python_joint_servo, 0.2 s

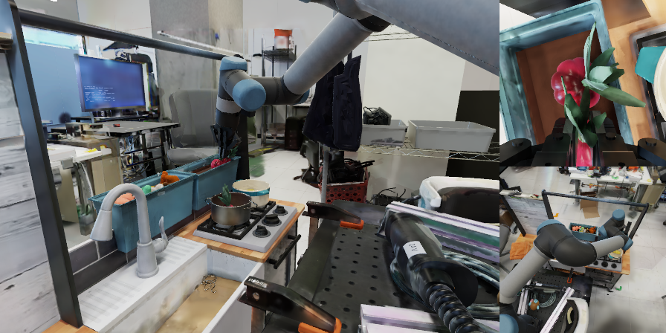R joints -218 -28 56 -138 -90 -295, 794 -448 309, 28 -21 -94, -93 19 -32, 8. Camera 274 355 502, 45 -86 -25, -89 -46 0
arm.servo_j([-3.805, -0.497, 0.975, -2.408, -1.565, -5.149])
arm.gripper.move(0.008)

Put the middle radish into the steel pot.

arm.servo_j([-3.804, -0.501, 0.979, -2.412, -1.563, -5.150])
arm.gripper.move(0.000)
